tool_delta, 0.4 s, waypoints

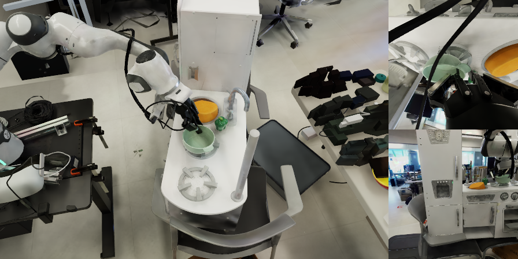R 23 862 693, 51 84 -17, 10 14 99, 33. Camera 1190, 0 78 62, 100 -1 0

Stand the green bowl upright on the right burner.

R495501501500497500467
